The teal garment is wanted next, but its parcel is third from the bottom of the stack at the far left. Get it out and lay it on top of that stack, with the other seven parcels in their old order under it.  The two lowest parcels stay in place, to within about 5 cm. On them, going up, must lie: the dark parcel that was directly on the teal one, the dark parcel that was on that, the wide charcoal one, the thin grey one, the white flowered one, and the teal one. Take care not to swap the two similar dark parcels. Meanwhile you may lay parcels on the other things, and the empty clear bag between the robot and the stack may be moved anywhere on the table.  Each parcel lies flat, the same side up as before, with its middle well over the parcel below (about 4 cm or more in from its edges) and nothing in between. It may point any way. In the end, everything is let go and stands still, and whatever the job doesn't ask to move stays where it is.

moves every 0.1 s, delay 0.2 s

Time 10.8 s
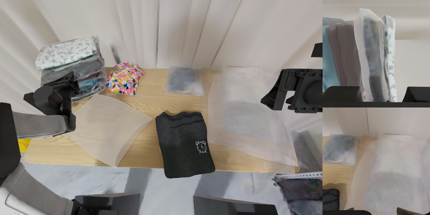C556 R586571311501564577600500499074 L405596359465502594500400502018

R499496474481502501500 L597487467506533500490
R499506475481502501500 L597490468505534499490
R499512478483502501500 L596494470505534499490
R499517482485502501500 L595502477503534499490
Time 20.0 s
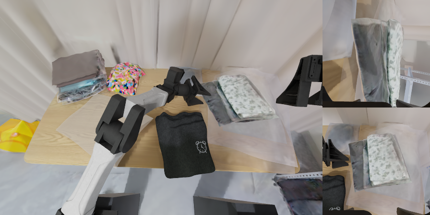C556 R585565303502576565600500497074 L549620346593531518530405507062

L459456495496485505489
L451447497497480506494
L435454502498473504486
L423466507500468503500
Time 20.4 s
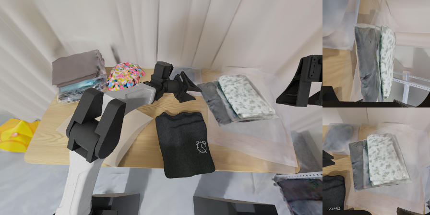C556 R585565303502576565600500497074 L537605343590533528532406511041

L414492508497465503488
L413508509496463503500
L413516508496463502488
L414514506497464501500
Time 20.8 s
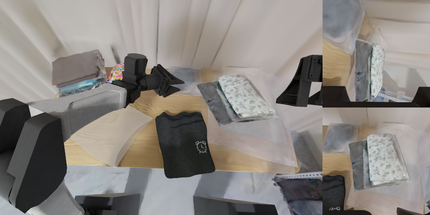C556 R585565303502576565600500497074 L512593341576536555529407521027

L413509506498464501488
L412505506499464500500
L412505505499464500489
L411509504498464500500
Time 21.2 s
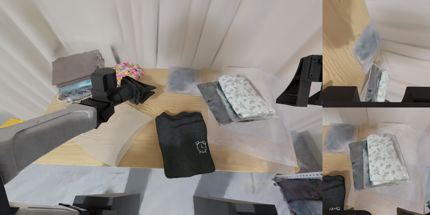C556 R585565303502576565600500497074 L488596339554539574522408532017

L411515506497465500492
L410518508496465500500
L412530516494465499500
L414540522493466499505
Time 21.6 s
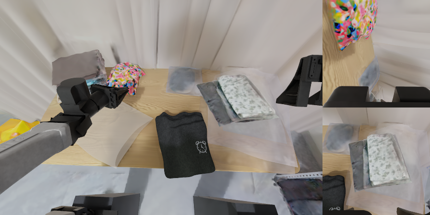C556 R585565303502576565600500497074 L461596339524539589509408538004

L420542535495469499496
L424547544496471498500
L433540551498475499500
L440525556502479500500
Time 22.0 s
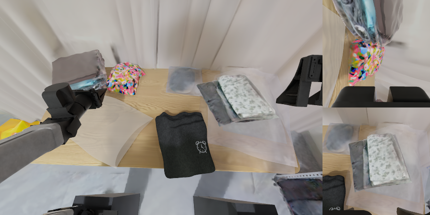C556 R585565303502576565600500497074 L435605345494543590495410543000

L453517554501487501500
L464520548497494501500
L474523541495498501500
L481528535493499501500
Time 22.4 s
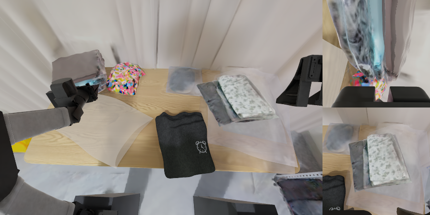C556 R585565303502576565600500497074 L418611363477543587487410541000

L488535524491500500500
L491540516490501500500
L493539507490501500500
L494537502490501500500
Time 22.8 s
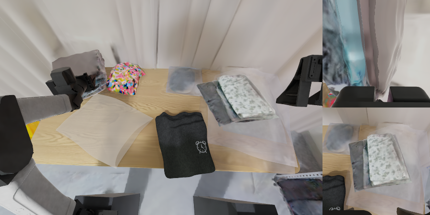C556 R585565303502576565600500497074 L414610374476540588488408538000

L495534500491501500500
L494531500491501500500
L494531500492501500500
L495531500492501500500
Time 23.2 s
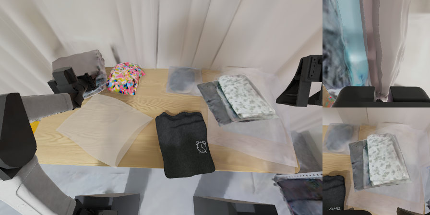C556 R585565303502576565600500497074 L414612374476541588487409539000

L496530498492501500500
L499522497493501500500
L501509499497501500500
L501499501
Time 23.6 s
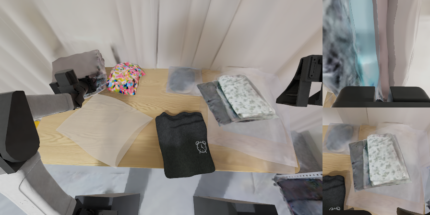C556 R585565303502576565600500497074 L412618374475547585487412545000

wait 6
L499499503
L497500506
L492500509
L487499509
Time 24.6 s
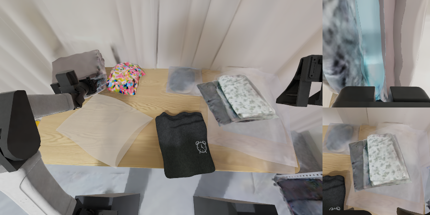C556 R585565303502576565600500497074 L412620375476548584488412546000

L479500506
L474500504499499499500
L468500502
L464500501499496500500
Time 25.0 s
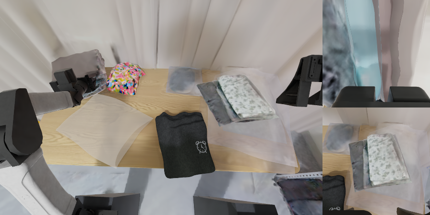C556 R585565303502576565600500497074 L409620377477547585488412546000

L462500497499497501500
L462500494500499501500
L460500490
L458500488500501501500
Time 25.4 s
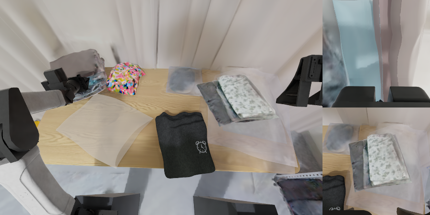C556 R585565303502576565600500497074 L398620377476548585486412546000

L458500486
L458500486
L461502491499499500500
L464503497498497500500
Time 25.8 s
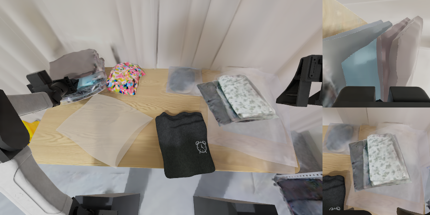C556 R585565303502576565600500497074 L384619373475547585486412545000

L465503504498492499500
L465503507498488499500
L467503508498488499500
L466504508498487499500
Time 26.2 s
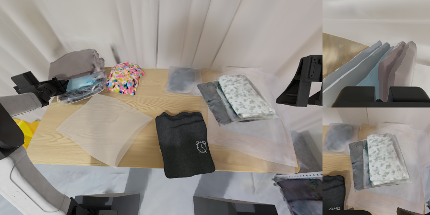C556 R585565303502576565600500497074 L373619373472547584484412545000

L468504506498488499500
L470503505498489499500
L478502502499491499500
L484500500500493499500
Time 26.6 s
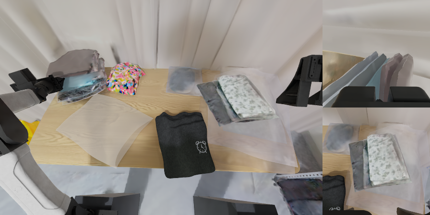C556 R585565303502576565600500497074 L366620377468547582482412544000

L497486496503498502500
L507472493506504504500
L519476486505510504500
L529480479503515503500
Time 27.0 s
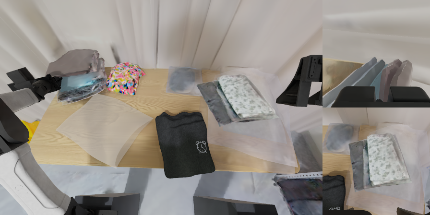C556 R585565303502576565600500497074 L364620377466547582482412543000

L535480483500520501500
L539481489498523499500
L529478494499517499500
L520475497500512500500
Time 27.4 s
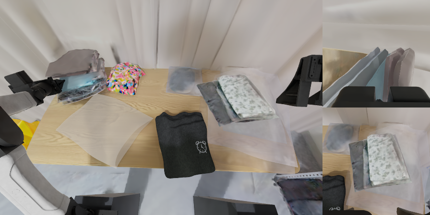C556 R585565303502576565600500497074 L371620373479548585488412546000

L512475498501507501500
L508475498502504501500
L506475499503502502500
L505475499503502502500
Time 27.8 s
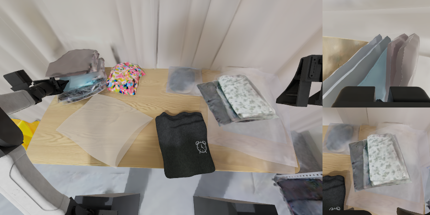C556 R585565303502576565600500497074 L375620372487550586491413549000

L504475499503501502500
L504475499503501502500
L503476500503501502500
L503482500503501502500
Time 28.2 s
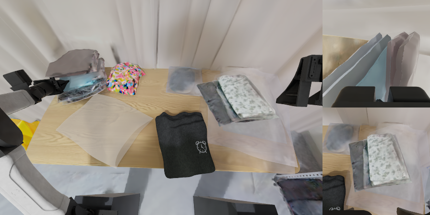C556 R585565303502576565600500497074 L375618372488550586491413549000

L502492500
L502502500
L501507500
L501507500
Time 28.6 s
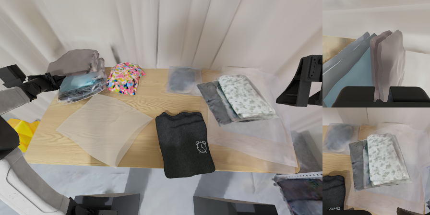C556 R585565303502576565600500497074 L376611372487546588493411546000

L500507499
L500507499
L500507499
L500507499
L500507499
L500506499
L500506500
L500504500
L500504501
L500504501
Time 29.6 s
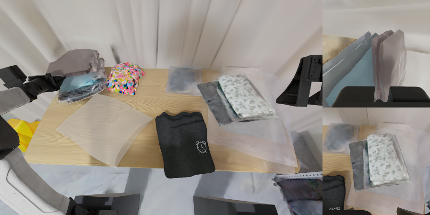C556 R585565303502576565600500497074 L376612372488547587493412546000

L499503501
L499503500
L499503500
L501524500498498498500
L502545499496496497500
L504559495494496496500
L505561492492495496500
L507561488488495496500
L510577481482495493500
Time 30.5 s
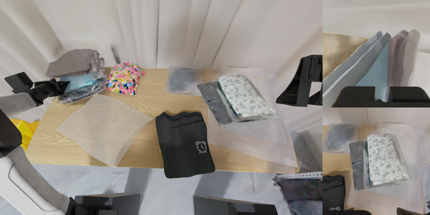C556 R585565303502576565600500497074 L376620371488546588492411545000

L513594463472495489500
L517610444462496485500
L516611434460496484500
L516611424459496484500
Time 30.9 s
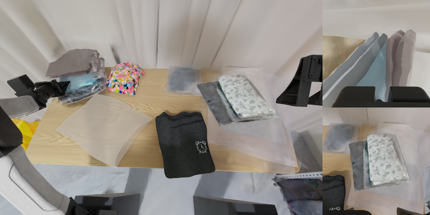C556 R585565303502576565600500497074 L376620372487542590494409542000

L516603416462499484500
L514598408463502483500
L515595402463504481500
L516592400463506480500
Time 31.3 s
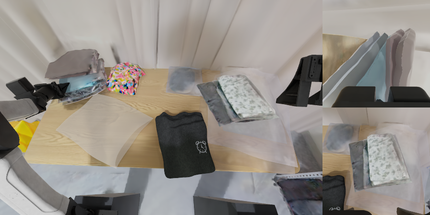C556 R585565303502576565600500497074 L377620367487542590495409541000

L517587403465506481500
L517581406467507482500
L519577416469505482500
L520574425470504483500
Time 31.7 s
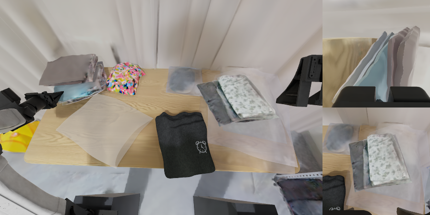C556 R585565303502576565600500497074 L375621353494543590498410543000

L522574438470502483500
L523573447470500483500
L516546468479500489500
L510519486489502494500
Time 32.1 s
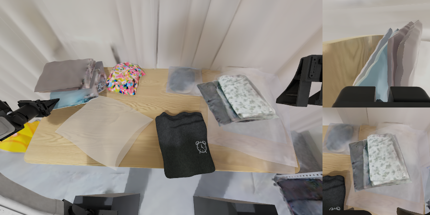C556 R585565303502576565600500497074 L374621344500544590500410544000

L507505490492502495500
L503493493494501497500
L505491485494502496500
L508488476496502495500
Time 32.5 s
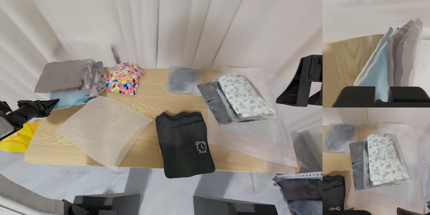C556 R585565303502576565600500497074 L374621343501545589501411545000

L504486465500503498500
L499485458504503501500
L497499456507503498518
L498512459509502495518
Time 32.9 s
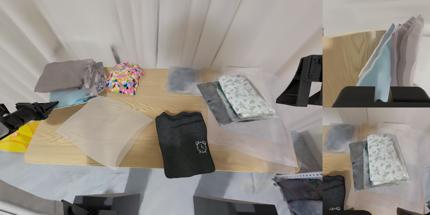C556 R585565303502576565600500497074 L375621336504546589499411546000

L500517471514502496540
L501515485519502499528
L498499499521503504536
L494480507521504508516
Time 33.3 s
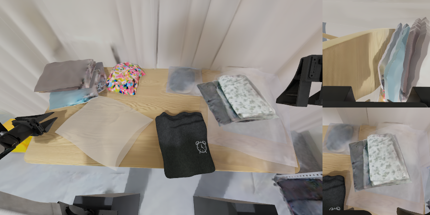C556 R585565303502576565600500497074 L376629323507539592493408539047

L492478509515502508512
L495488505508501503500
L497489503505500501500
L497490503503500501500
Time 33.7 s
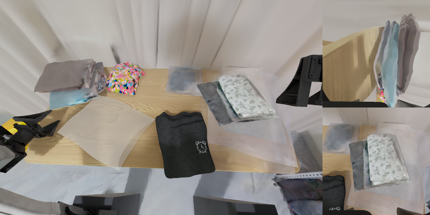C556 R585565303502576565600500497074 L375627324507525597500403525064

L498493502
L498494502
L498494502
L499495501
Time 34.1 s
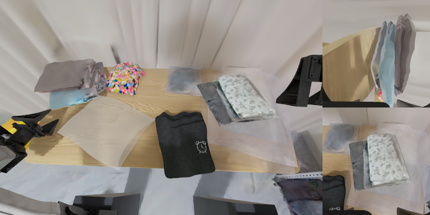C556 R585565303502576565600500497074 L375626325507524597501403524064

L499496501
L499496501
L499497501
L499497501
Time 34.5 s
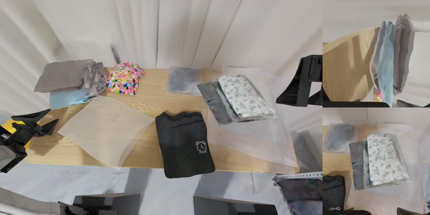C556 R585565303502576565600500497074 L375625325507523597500403523064

L498497501
L498497501
L498497501
L499497501
L499497501
L499498501
L499498500
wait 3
L498498511
L496497522498499500500
L497499533498500499500
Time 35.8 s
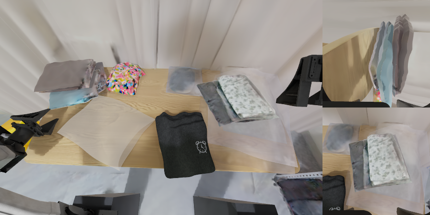C556 R585565303502576565600500497074 L374624325507522597500403522064

L503507541496500497500
L507516543494500494500
L506525542492499492500
L505526535492498492500
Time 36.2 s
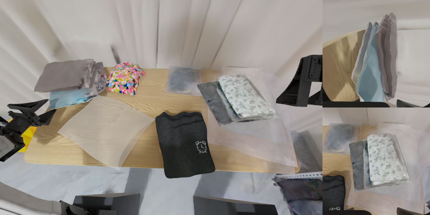C556 R585565303502576565600500497074 L373618337511518598508402517064

L504525528492497493500
L505525512496498493485
L505525501501499493485
L503522497504499494475
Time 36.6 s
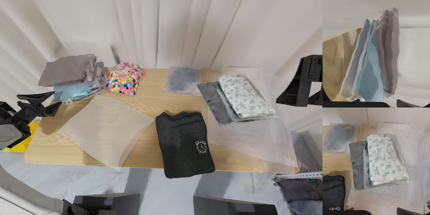C556 R585565303502576565600500497074 L375618346514519597506402518054

L502517497508498495487
L501513497509498496475
L501508499510499497495
L502509498507499497485
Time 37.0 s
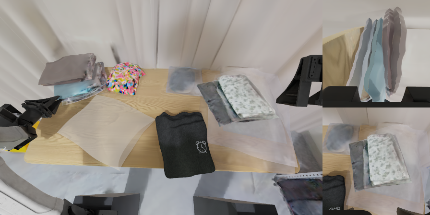C556 R585565303502576565600500497074 L375621346513512598502401512024

L504510496503499497500
L503512496501499497486
L504514496499499497500
L504516496498499496500
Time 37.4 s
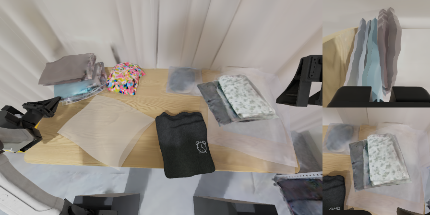C556 R585565303502576565600500497074 L375620346513506599502400506002

L504518496497499496500
L503519495497499496500
L503504496500499497500
L502487497503500498500
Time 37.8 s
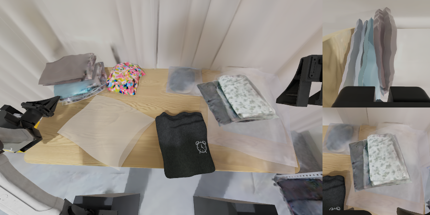C556 R585565303502576565600500497074 L375619346513504599503400504000

L501475498507499497500
L500466499510499497500
L501467498510500497500
L500470498509500498500
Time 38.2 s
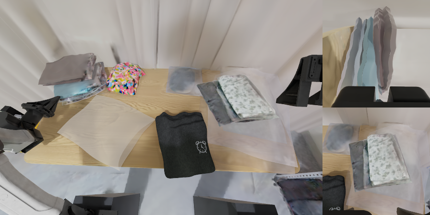C556 R585565303502576565600500497074 L376617346513502599500400502000

L500478499506500499500
L500484499504499500500
L500488499
L500490499
